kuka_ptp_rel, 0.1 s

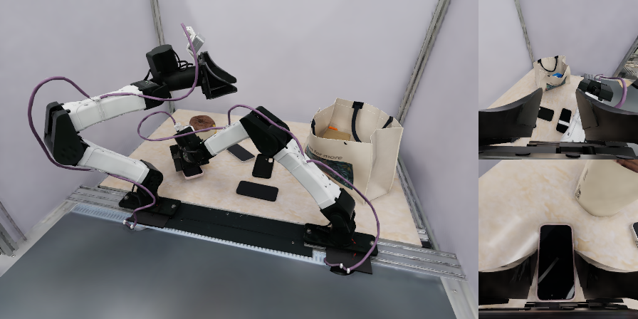R joints 73 143 104 3 30 18, 249 269 21, 67 52 -52, 62 -79 1, 75. L joints -34 45 48 10 39 -8, 176 61 397, 28 -95 17, -96 -28 0, 72. Camera -570 -147 668, 79 20 -57, 24 -97 0

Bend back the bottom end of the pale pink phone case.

R: PTP_REL {A1 0.02, A2 0.21, A3 0.00, A4 -0.17, A5 0.01, A6 0.08}
R: GRIP(60.1)
L: GRIP(72.8)
